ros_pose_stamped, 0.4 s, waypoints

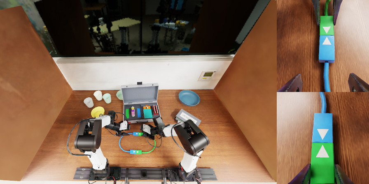R 256 5 15, 5 76 -65, 100 -6 1, 24. L 266 119 46, -3 -76 -64, -100 5 -1, 52. Camera -75 20 878, 68 2 -74, 1 -100 -2
right_pose: {position: {x: 0.2562, y: 0.0050, z: 0.0155}, orientation: {x: -0.659, y: -0.624, z: -0.309, w: 0.284}}
right_gripper: {position: 0.0238}
left_pose: {position: {x: 0.2656, y: 0.1190, z: 0.0463}, orientation: {x: 0.622, y: -0.659, z: 0.293, w: 0.303}}
left_gripper: {position: 0.0523}

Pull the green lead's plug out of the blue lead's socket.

right_pose: {position: {x: 0.2558, y: 0.0050, z: 0.0154}, orientation: {x: -0.659, y: -0.624, z: -0.308, w: 0.285}}
right_gripper: {position: 0.0000}
left_pose: {position: {x: 0.2616, y: 0.0802, z: 0.0146}, orientation: {x: 0.616, y: -0.666, z: 0.286, w: 0.309}}
left_gripper: {position: 0.0521}
